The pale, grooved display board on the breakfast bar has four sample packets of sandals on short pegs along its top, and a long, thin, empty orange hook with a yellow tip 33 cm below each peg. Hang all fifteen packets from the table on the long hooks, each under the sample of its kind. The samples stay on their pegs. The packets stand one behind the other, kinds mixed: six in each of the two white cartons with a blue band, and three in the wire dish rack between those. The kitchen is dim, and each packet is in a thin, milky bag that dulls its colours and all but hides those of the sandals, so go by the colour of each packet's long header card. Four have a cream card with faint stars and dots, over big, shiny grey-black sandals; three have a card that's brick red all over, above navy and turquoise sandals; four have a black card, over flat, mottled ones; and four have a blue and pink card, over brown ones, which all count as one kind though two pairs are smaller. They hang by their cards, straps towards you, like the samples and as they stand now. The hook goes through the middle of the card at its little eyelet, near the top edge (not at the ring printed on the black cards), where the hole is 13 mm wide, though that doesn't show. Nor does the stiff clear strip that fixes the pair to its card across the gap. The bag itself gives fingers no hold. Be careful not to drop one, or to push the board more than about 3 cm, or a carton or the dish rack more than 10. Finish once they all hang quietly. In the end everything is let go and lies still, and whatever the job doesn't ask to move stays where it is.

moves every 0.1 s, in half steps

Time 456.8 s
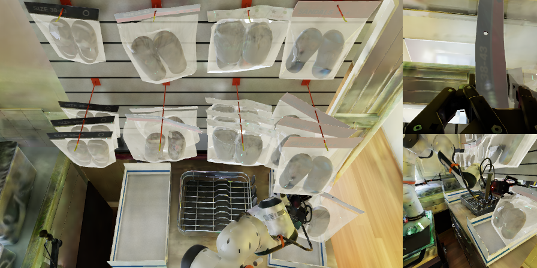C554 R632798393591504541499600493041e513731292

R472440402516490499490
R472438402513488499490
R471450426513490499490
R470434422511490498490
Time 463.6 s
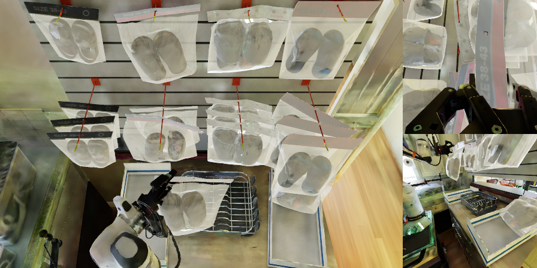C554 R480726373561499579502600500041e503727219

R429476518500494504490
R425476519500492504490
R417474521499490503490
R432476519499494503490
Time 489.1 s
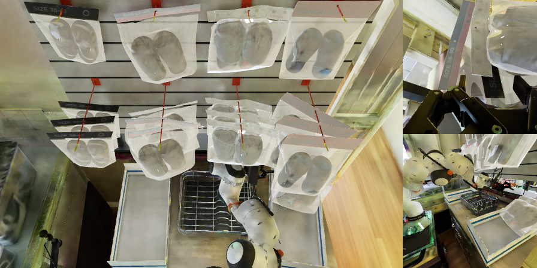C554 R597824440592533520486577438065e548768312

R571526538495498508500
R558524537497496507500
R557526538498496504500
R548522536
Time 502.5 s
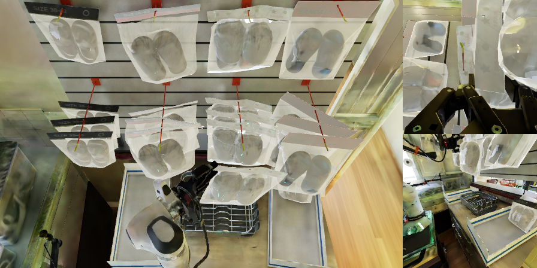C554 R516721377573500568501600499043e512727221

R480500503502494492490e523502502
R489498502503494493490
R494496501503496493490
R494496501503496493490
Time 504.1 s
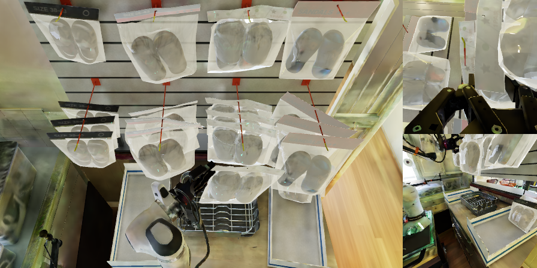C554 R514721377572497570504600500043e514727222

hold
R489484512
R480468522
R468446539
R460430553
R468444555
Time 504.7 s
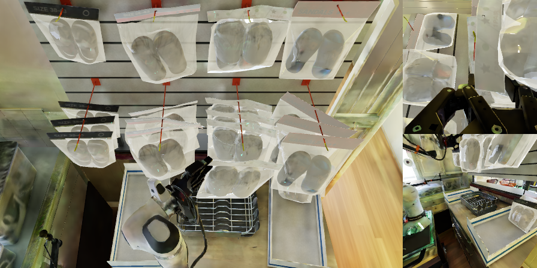C554 R511714380571495571503600504043e514726224

R481464552492502498490
R493482545492504498490
R500490538490504499490
R504492528493504500490
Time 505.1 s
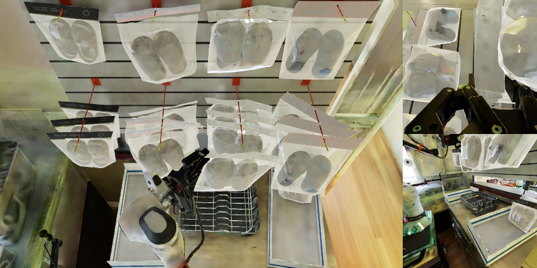C554 R509711384571495571504600504043e512724229

R506494520493504500490
R503496517493504500490
R502496515493502500490
R502498515493502500490
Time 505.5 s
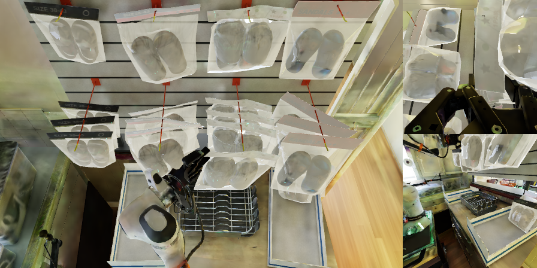C554 R509710385571495571504600504043e512724230

R502498515492502498490
R503500512493502500490
R502500511494502501490
R501502506
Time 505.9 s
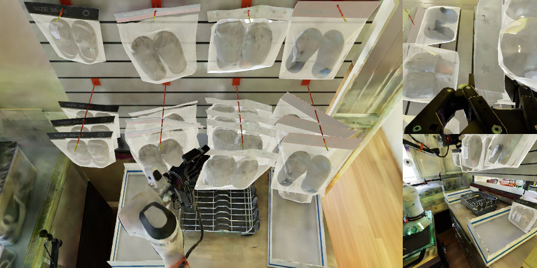C554 R509710387571497570504600501043e511723231

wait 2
R500500496
R500500496
R500500496
R500500496
R500500496
R500500496
R500500496
R502500499
R507500503
R510500508
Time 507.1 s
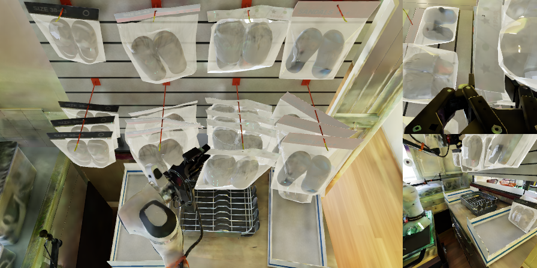C554 R510710387572498570504600500043e511723232

R514500515
R510500515
R508502521
R505502527
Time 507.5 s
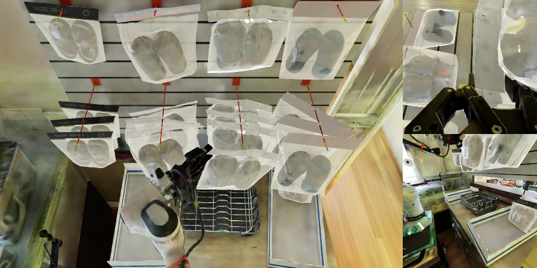C554 R512710387573498569503600500043e510723232

R503502527
R497502530
R494504532
R494504532
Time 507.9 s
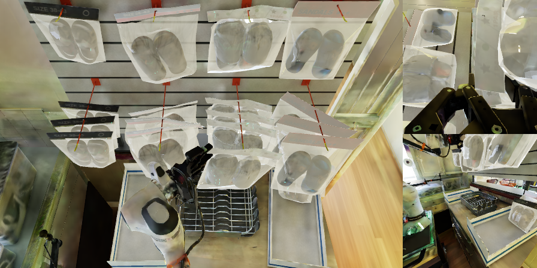C554 R512711389573498569504600499043e510722233

R495502529
R496500524
R498498520
R499496517
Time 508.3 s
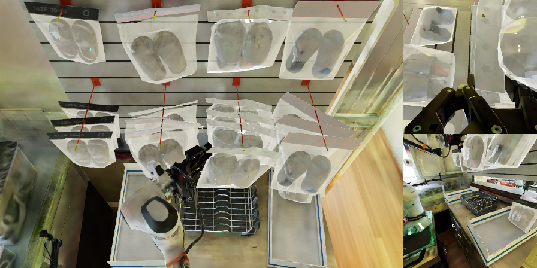C554 R511712390573499569504600498043e510722234

R499496517
R498496515
R499498513
R498498508
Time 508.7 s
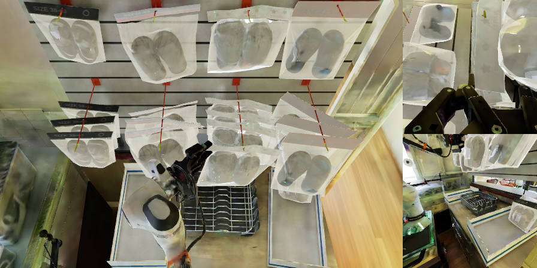C554 R512711392572498570504600499043e509722235

R498500504
hold
hold
hold
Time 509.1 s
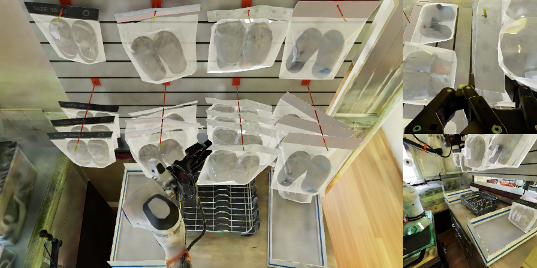C554 R511711392571498570504600500043e509722236

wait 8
R503500508
R502500518
R499500522500494500490
R498502523499486498490
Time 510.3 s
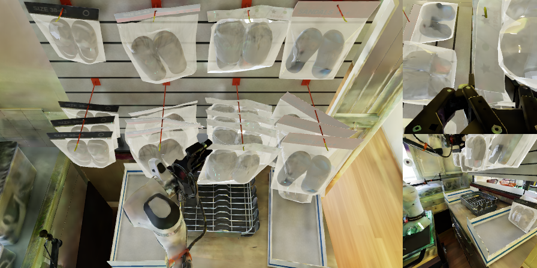C554 R512711393571498571504600500043e510722236

R497502525500482500490
R497500525500482500490
R497500514500486500490
R494498513500492500490
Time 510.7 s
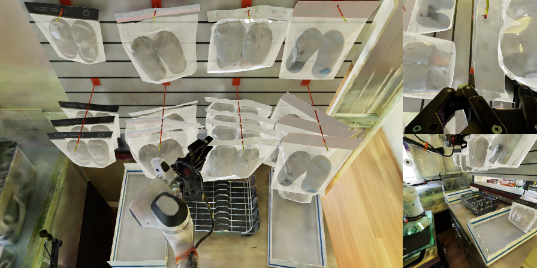C554 R512712397565498576504600499043e511722236

R493498511
R493498516
R492498521
R494498525
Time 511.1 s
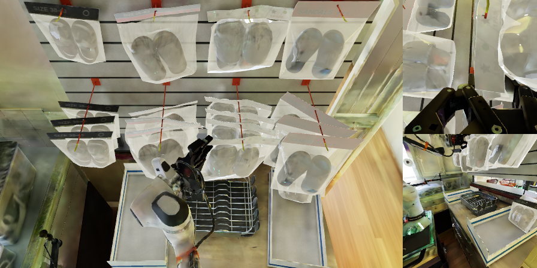C554 R512712398565498576504600499043e511722236

R493498523
R494498520
R492496517
R492496514
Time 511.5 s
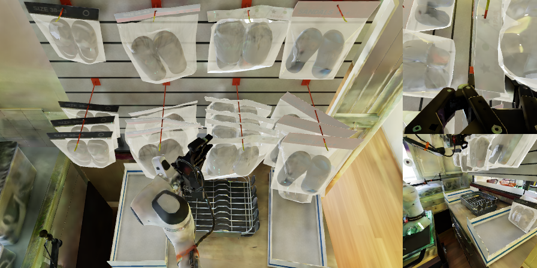C554 R512712399565498576504600499043e510721238

R493496511
R494496509
R496498505
hold
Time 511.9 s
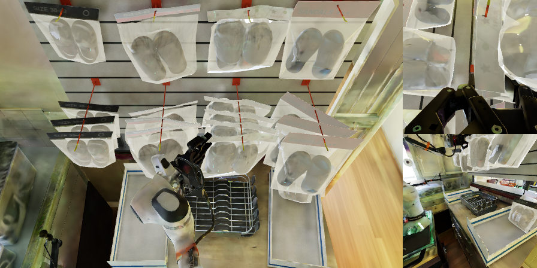C554 R511712401564498577504600500043e510721239

hold
R499500498500500500524
R499500498500500500524
R499500498500500500524
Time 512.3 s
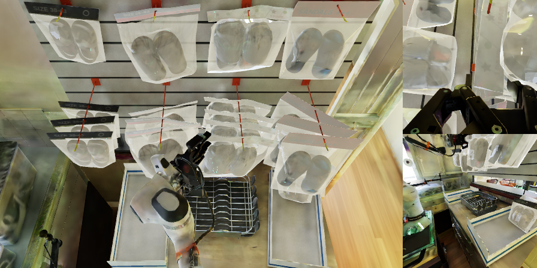C554 R511710401564497577504600500054e510721239

R503504498500500500517
R505514497498502501508
R505516497
R505516497
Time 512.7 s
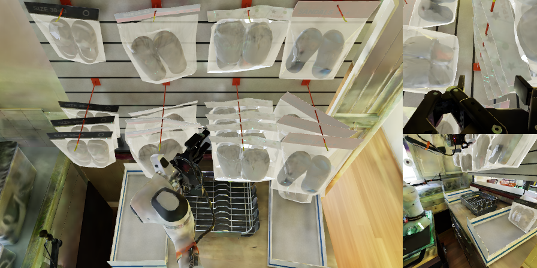C554 R510710401563496577505600501067e510721239

R504514495
R506512494
R506508494
R506504494
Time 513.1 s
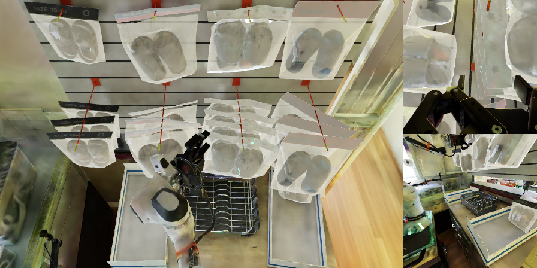C554 R510711401563497577505600500067e510721239

R506502494
R494500480
R482500467
R476512439501504502500
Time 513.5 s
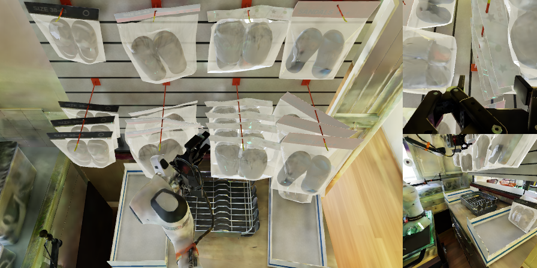C554 R510712400564497577505600500067e510721238

R475522419501508502500
R483522431498508501500
R500532429500510500500
R518542427500514500500
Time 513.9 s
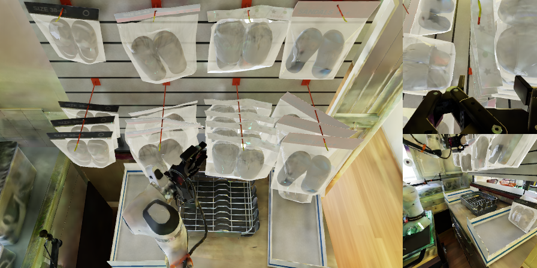C554 R508715391568496573505600501067e511723232

R531554422502518499500
R523542439502514499500
R528544443503510493500
R538544443504508488500
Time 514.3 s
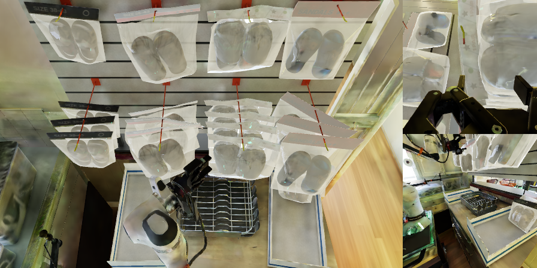C554 R513723383573495568506600500067e512724227

R549550439507508484500
R538534451507504484500
R538536451507504481500
R542536450508502479500
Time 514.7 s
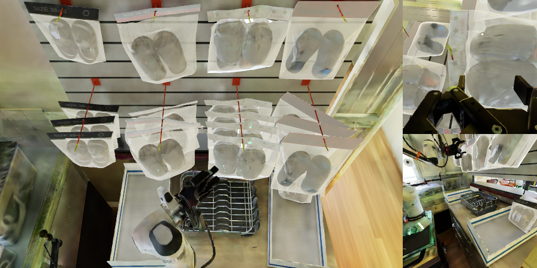C554 R520730376575489565513599502067e513727221

R550544448508502476500
R539534457507502481500
R541540460506500482500
R543542464504500483500
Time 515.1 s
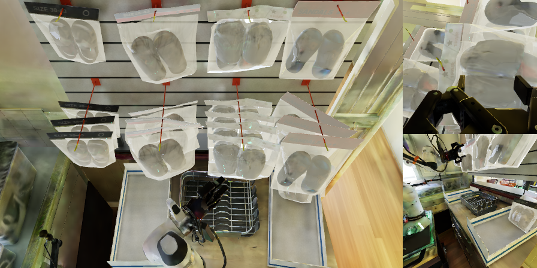C554 R526738371574481564522598504067e512729216

R552552465502498480500
R555562471498498482500
R556568477497496483500
R553572483493494485500
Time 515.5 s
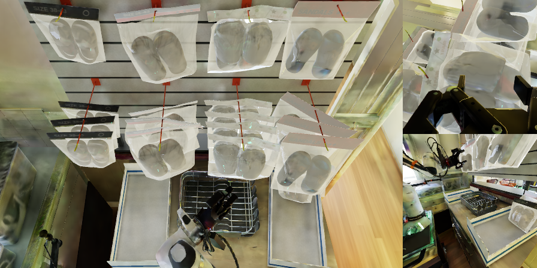C554 R535748368573475564530595502067e512730213

R534548490494494490500
R532550499491492494500
R534552505490492495500
R541564510486490497500
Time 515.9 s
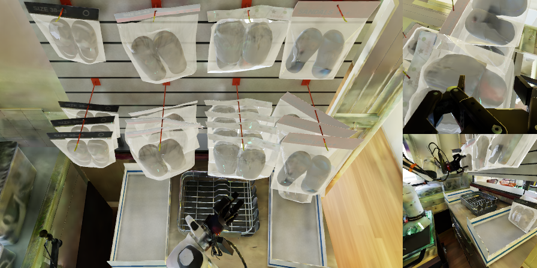C554 R541757367571476566534594499067e512731213

R533552508489492497500
R534556517487492501500e485490514
R535562525484492505500e485484526
R543572532481492507500
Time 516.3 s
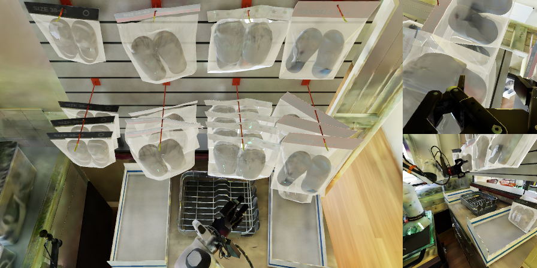C554 R547767367570481569533594493067e511730214

R535554530484492505500
R538556535485492510500
R541558543482492513500
R550564549480492517500
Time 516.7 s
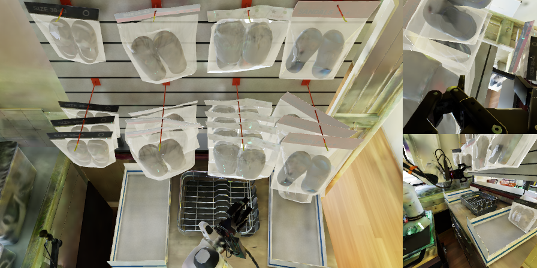C554 R552777370569490572528595487067e511728218

R539546544484494512500
R544544548485494517500
R549548552485492521500
R554550553483492522500
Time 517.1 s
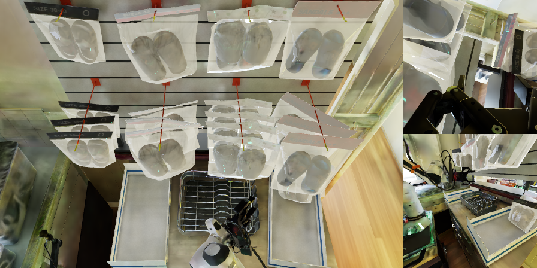C554 R558785374568502574519596480067e512725224

R567548557484492527500
R571548561486494530500
R565538559489494528500
R568536564490494532500
